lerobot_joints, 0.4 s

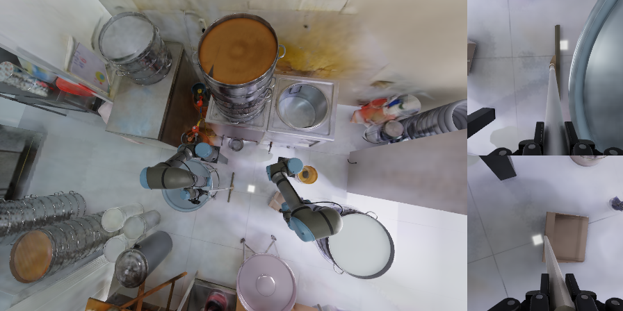R joints -242 -133 -133 -8 95 -136, -405 -440 -68, 12 -7 -99, -28 -96 4, 19. L joints 101 -119 -144 -4 107 11, -369 339 13, -1 -28 -96, 0 96 -28, 22. Camera -115 -9 1318, 11 11 -99, 18 -98 -9
{"right_j1.pos": -242.2, "right_j2.pos": -132.9, "right_j3.pos": -132.9, "right_j4.pos": -8.0, "right_j5.pos": 95.1, "right_j6.pos": -136.4, "right_grip.pos": 21, "left_j1.pos": 100.8, "left_j2.pos": -118.9, "left_j3.pos": -144.3, "left_j4.pos": -4.1, "left_j5.pos": 106.9, "left_j6.pos": 10.7, "left_grip.pos": 25}

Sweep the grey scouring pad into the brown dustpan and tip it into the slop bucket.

{"right_j1.pos": -242.3, "right_j2.pos": -133.8, "right_j3.pos": -132.6, "right_j4.pos": -7.5, "right_j5.pos": 95.1, "right_j6.pos": -136.5, "right_grip.pos": 0, "left_j1.pos": 100.0, "left_j2.pos": -120.3, "left_j3.pos": -144.2, "left_j4.pos": -3.2, "left_j5.pos": 107.0, "left_j6.pos": 9.8, "left_grip.pos": 0}
